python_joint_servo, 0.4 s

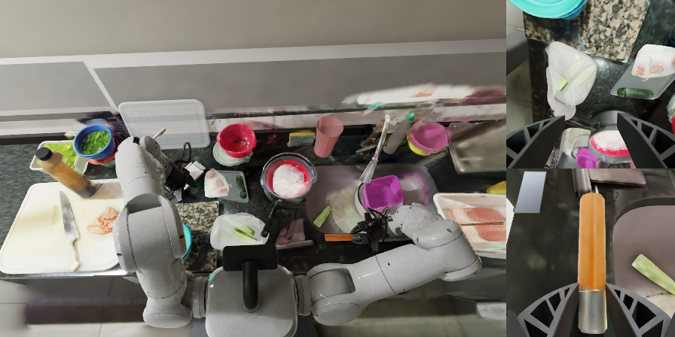R joints -111 35 49 -95 52 -45 43, 242 -418 49, 2 56 -83, 100 -2 2, 24. L joints 100 97 -69 -108 60 17 75, 338 189 294, 1 -41 -91, 97 23 -10, 61. Camera -86 -5 1136, 52 -1 -85, -2 -100 0
right.servo_j([-1.943, 0.618, 0.859, -1.656, 0.906, -0.778, 0.758])
right.gripper.move(0.024)
left.servo_j([1.749, 1.691, -1.209, -1.891, 1.051, 0.300, 1.308])
left.gripper.move(0.061)

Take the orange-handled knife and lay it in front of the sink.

right.servo_j([-1.944, 0.585, 0.837, -1.639, 0.884, -0.792, 0.753])
right.gripper.move(0.000)
left.gripper.move(0.062)
